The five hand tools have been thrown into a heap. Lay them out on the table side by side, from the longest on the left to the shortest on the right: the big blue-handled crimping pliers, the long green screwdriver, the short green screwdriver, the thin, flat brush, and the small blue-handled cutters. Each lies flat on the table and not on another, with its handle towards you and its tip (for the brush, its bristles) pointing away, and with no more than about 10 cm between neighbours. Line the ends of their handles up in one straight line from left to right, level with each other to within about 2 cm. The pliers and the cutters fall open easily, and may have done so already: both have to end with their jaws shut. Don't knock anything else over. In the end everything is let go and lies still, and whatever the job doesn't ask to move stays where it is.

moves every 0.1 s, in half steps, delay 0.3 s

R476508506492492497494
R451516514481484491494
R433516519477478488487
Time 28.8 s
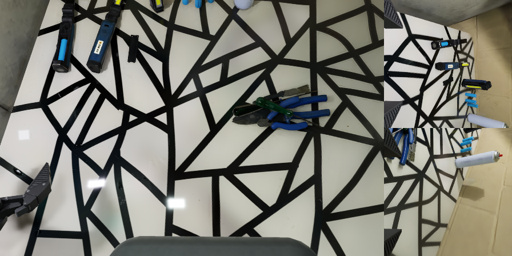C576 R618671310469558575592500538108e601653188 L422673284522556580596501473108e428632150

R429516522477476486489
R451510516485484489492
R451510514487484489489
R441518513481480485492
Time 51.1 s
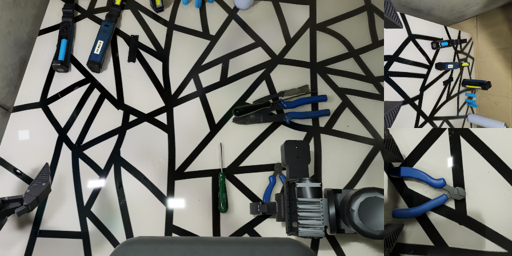C576 R555716255500600500600500499096e631618239 L422673284522556580596501473108e428632150

R500462504
R500486504
hold
hold
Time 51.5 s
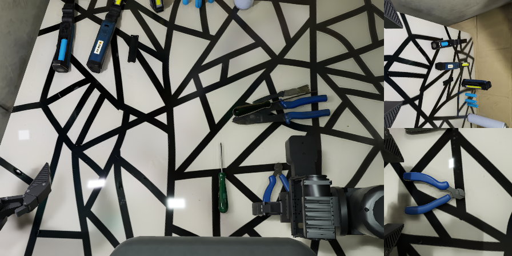C576 R554706254500600499600500499096e633615238 L422673284522556580596501473108e428632150

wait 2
R495498518500484500500
R491494537500470500500
R486492555504464500493
R484492555504462500493
R482492556502462502489
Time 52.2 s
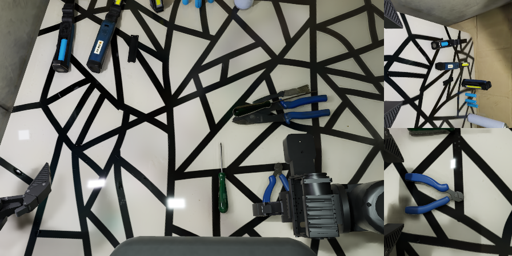C576 R554704256500600499600500507096e632614239 L422673284522556580596501473108e428632150

R482492558502462502492
R483492562502462500490
R481492562502464500493
R479494564502464500490
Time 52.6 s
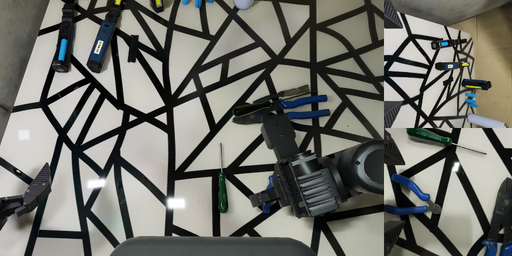C576 R551703265500600500594500535088e628614248 L422673284522556580596501473108e428632150

R481494564502462500492
R479494568502462500487
R478494572502462500490
R478494572502462500486
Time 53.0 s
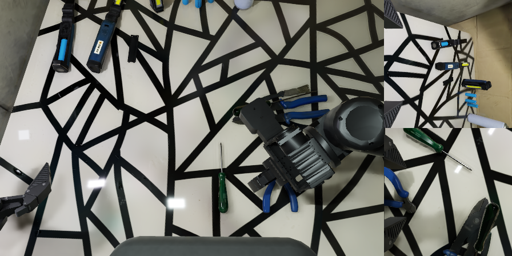C576 R548702276500600500580500560078e621614259 L422673284522556580596501473108e428632150

R478494572502462500490
R477494570500464500487
R475492568500464500491
R477492560502462502490
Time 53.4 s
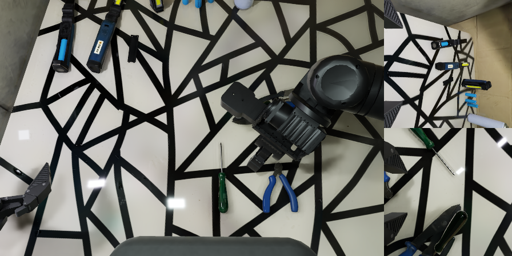C576 R544701289500600500560500580064e611613269 L422673284522556580596501473108e428632150

R478496548500462502494e474476524
R481496538500460500494
R485494539502456500500
R487494533502454500500e494416521
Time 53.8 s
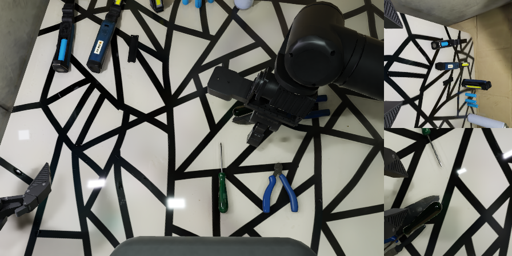C576 R541700302500600500537500593052e602613276 L422673284522556580596501473108e428632150

R494494529502458498500e491420517
R504496520502476496500
R501500516502480498500
R495500514500474500500
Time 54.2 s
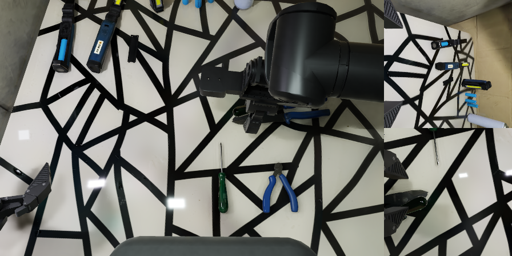C576 R537699309498600500509501600048e601602279 L422673284522556580596501473108e428632150

R497500512500476498500
R499500508500486498500
R499500508500486500500
R497500512500482500500
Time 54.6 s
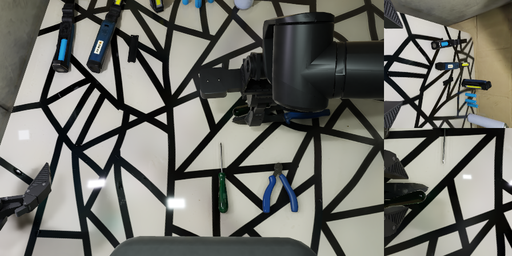C576 R537699312499600500492500600047e600594280 L422673284522556580596501473108e428632150

R499500512500482500500
R499502512502482500500
R501502508502488498500
hold
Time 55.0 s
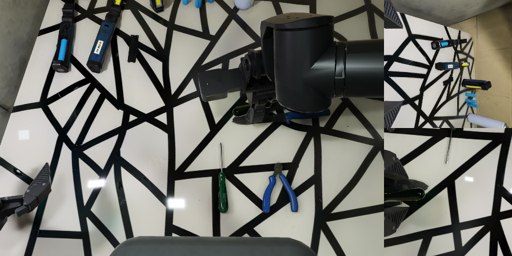C576 R536699314499600500480500598047e599591281 L422673284522556580596501473108e428632150

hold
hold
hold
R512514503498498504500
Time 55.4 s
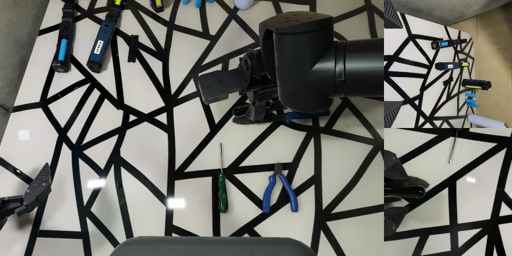C576 R536699315500600501474499596047e599590281 L422673284522556580596501473108e428632150

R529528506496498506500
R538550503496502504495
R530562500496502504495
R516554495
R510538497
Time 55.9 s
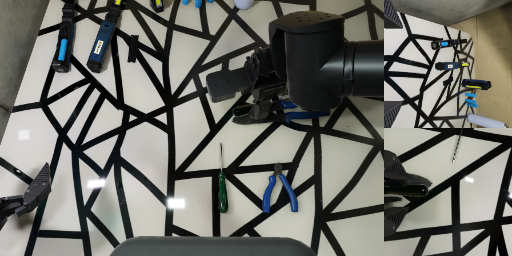C576 R539702317497600500472499596047e602591280 L422673284522556580596501473108e428632150

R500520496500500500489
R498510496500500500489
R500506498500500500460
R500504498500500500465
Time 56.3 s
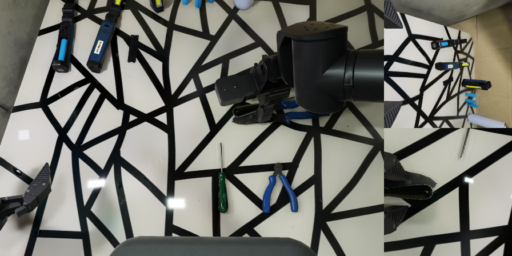C576 R542711317495600499473500596042e603596279 L422673284522556580596501473108e428632150

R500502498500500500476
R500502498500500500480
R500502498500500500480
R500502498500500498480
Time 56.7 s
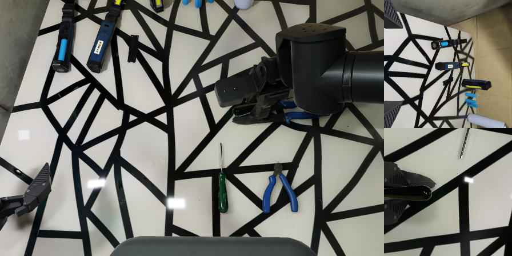C576 R542711317495600499473500596022e603596279 L422673284522556580596501473108e428632150

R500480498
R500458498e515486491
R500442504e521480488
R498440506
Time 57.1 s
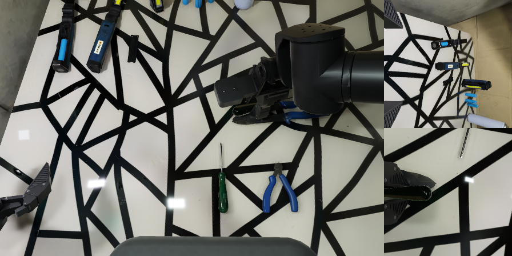C576 R542711316496600499473500596022e603596279 L422673284522556580596501473108e428632150

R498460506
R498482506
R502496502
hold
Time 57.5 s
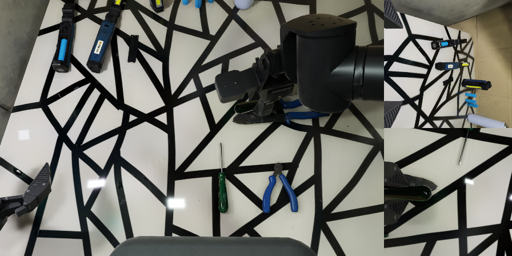C576 R542702316496600499473500596022e605593277 L422673284522556580596501473108e428632150

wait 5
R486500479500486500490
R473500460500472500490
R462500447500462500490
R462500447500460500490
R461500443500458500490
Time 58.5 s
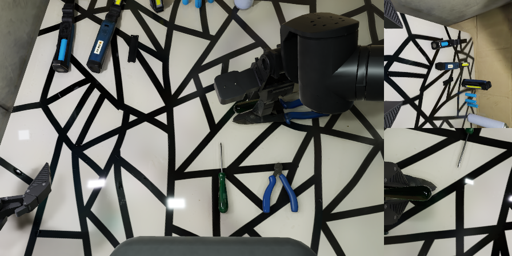C576 R540701314496600499467500594022e605591277 L422673284522556580596501473108e428632150

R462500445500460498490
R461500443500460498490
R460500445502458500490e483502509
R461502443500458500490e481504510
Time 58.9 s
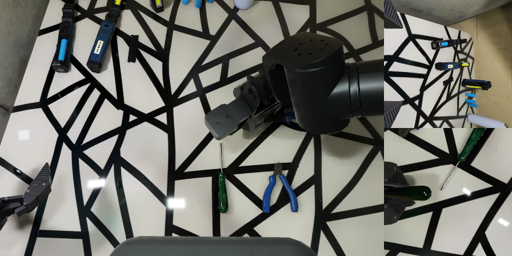C576 R533701303497600498442500582022e603589279 L422673284522556580596501473108e428632150

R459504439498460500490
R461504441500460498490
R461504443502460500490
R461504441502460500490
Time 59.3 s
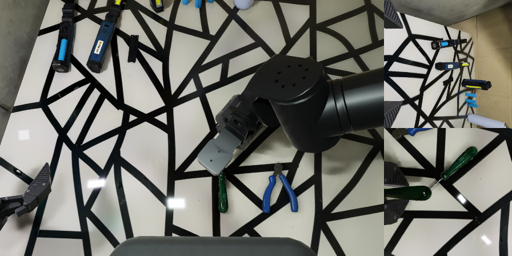C576 R525700293498600498421499562022e599588281 L422673284522556580596501473108e428632150

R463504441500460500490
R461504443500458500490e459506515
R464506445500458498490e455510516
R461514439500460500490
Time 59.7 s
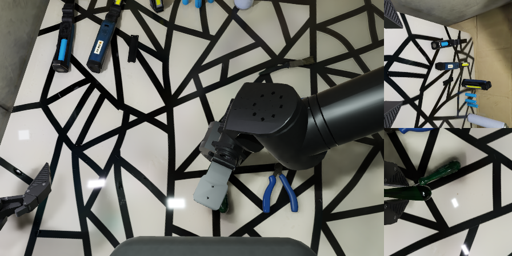C576 R518701281499600499407499538022e591587284 L422673284522556580596501473108e428632150

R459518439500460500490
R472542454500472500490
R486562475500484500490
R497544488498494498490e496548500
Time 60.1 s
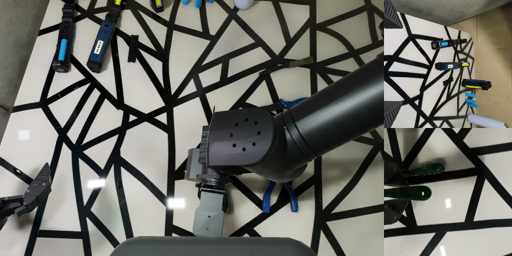C576 R510703271499600500400499510022e582588287 L422673284522556580596501473108e428632150

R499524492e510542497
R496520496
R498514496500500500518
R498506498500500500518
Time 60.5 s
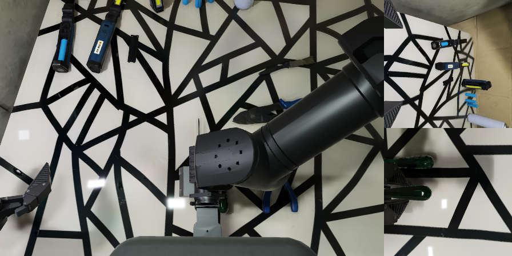C576 R508711267500600500400500499022e576594288 L422673284522556580596501473108e428632150

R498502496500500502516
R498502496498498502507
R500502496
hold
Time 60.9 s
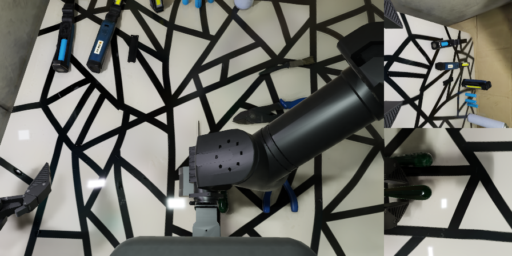C576 R507712267500600500400500500034e577597288 L422673284522556580596501473108e428632150

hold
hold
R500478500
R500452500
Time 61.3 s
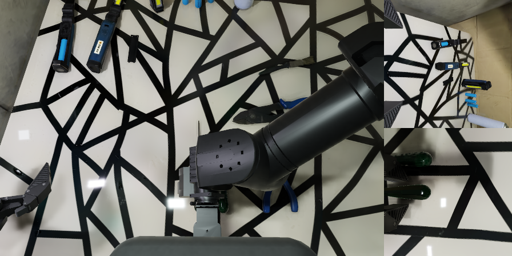C576 R507713266499600499400499499038e577596288 L422673284522556580596501473108e428632150

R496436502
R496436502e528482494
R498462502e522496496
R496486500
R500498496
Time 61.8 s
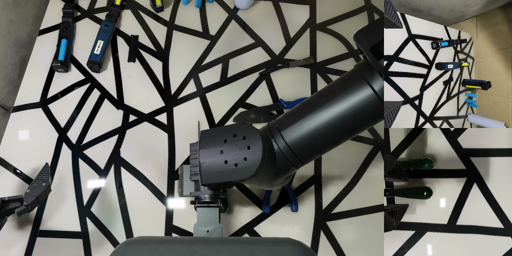C576 R508704266500600499400500499038e580593288 L422673284522556580596501473108e428632150

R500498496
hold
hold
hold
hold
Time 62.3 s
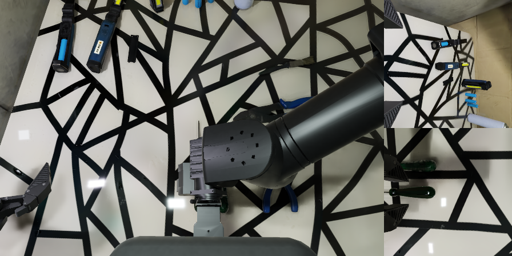C576 R507701266499600499400499499038e583592287 L422673284522556580596501473108e428632150

R519500517500510500500
R541500533500520500500
R554502546502526498509
R558502548502526498509
R556500548500526500507
R558500548500526500509
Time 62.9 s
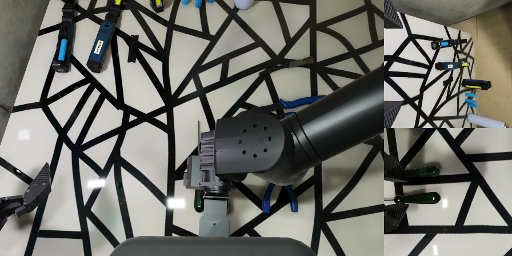C576 R512701270499600499400499508039e588592285 L422673284522556580596501473108e428632150

R558500552502526500507
R558502550502526500505e558508467
R556502550500526500508e555510466
R556502546500528500507
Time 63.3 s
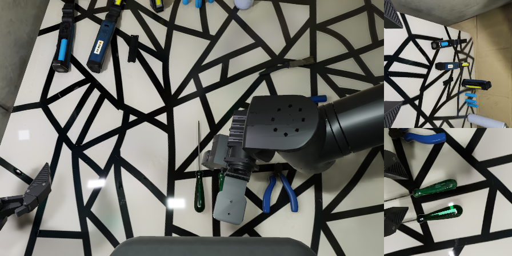C576 R524701279499600499403500525049e600591280 L422673284522556580596501473108e428632150

R556500548500526500505
R558500550500526500508
R560500553502528500507
R558502550502526500505
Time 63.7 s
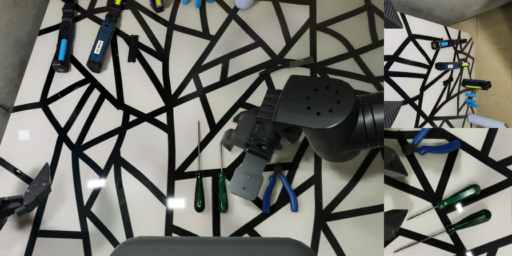C576 R535701288499600499409500542057e610591274 L422673284522556580596501473108e428632150

R558502548502526500508
R558500550500528500507e528512472
R558500550500526500505e526514474
R552502544500532500505
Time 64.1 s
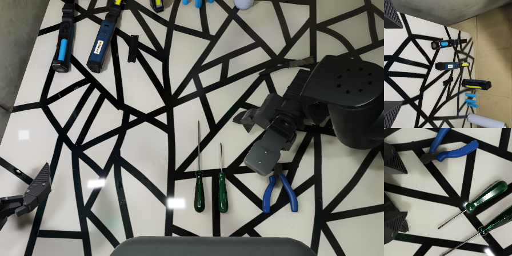C576 R546702297499600500418500558064e617592268 L422673284522556580596501473108e428632150

R547502538500536498500
R528500524502522500500
R522500520502522500500
R524502520500532500500
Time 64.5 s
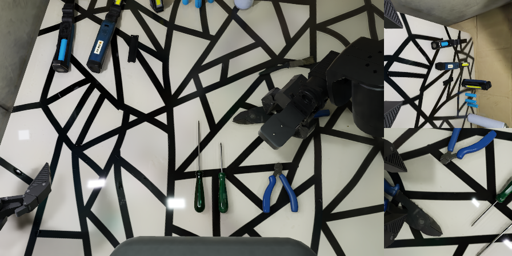C576 R557702306500600500432500573071e622593263 L422673284522556580596501473108e428632150

R526502522500538500500
R524500520500536500500
R515500513500522500500
R513500513502520500500e502514496
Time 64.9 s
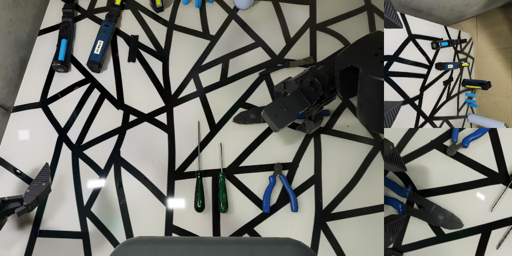C576 R562702310500600500448500586072e623594262 L422673284522556580596501473108e428632150

R513502511500524500500e502516498
R511502507500524500500
R507502508500514500500
R504500506500512500500
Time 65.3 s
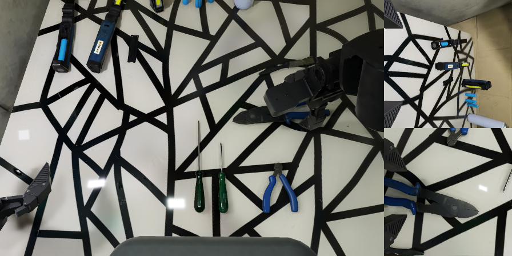C576 R565702313500600500465500594072e623595262 L422673284522556580596501473108e428632150

R509500507500518500500
R509500511500520500500
R507502511500518498500
R505502508502510498500
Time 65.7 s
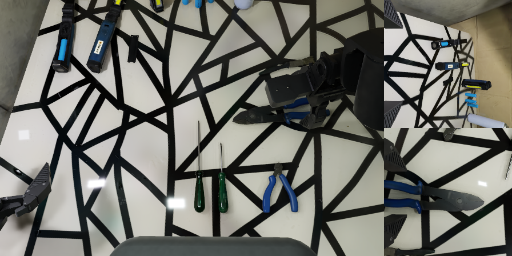C576 R567702314500600500477500597072e623597262 L422673284522556580596501473108e428632150

hold
hold
hold
hold
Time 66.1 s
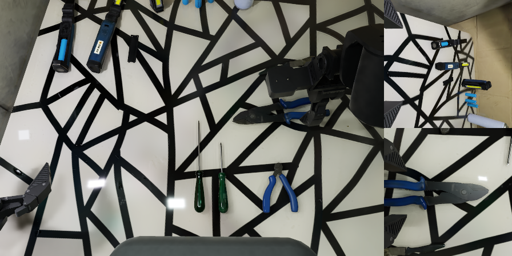C576 R568702315501600500486500599072e622598262 L422673284522556580596501473108e428632150

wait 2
R500518500
R500534500
R500552498
R500560498498498500500
R502548496
R502530498
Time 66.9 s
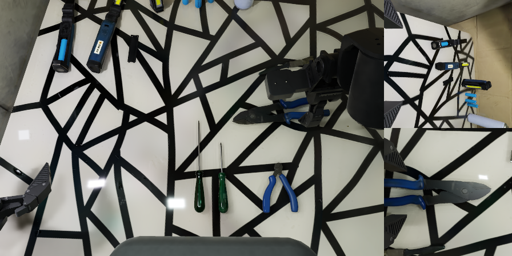C576 R569706316501600501487499599072e621599263 L422673284522556580596501473108e428632150

R500514500500500500492
R500508500500498500492
R498504500500498500460
R500502500500500500460
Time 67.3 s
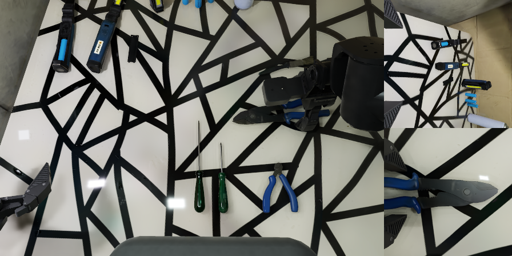C576 R569714316500600500486500599072e620603264 L422673284522556580596501473108e428632150

R500502500500500500460
R500502500500500500460
R500502500500500500460
R500502500500500500460
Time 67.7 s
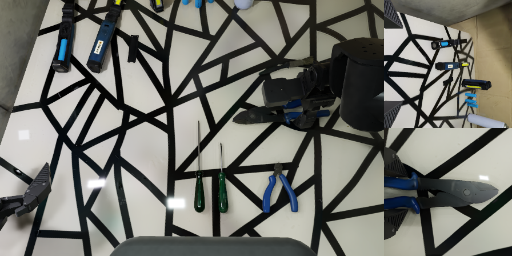C576 R569715316500600501486499599054e620603264 L422673284522556580596501473108e428632150

R500478500
R500456500
R498440506
R499438508e515486485
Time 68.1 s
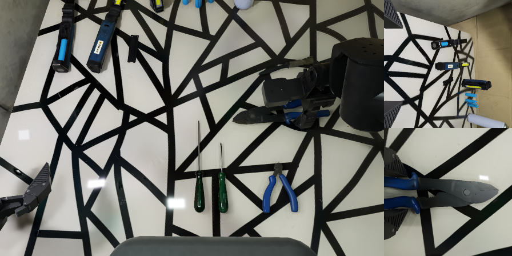C576 R569714315500600500486500599054e620603264 L422673284522556580596501473108e428632150

R499460508e511496489
R496484506
hold
hold
